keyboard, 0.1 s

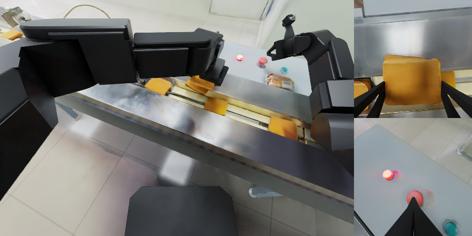R 395 386 549, -19 71 67, 96 -1 28, 0. L 97 367 378, 15 94 30, 88 0 -47, 86. Base. Camera 458, 0 86 51, 100 0 0

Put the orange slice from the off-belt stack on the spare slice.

L> f1 w4 e1 x3
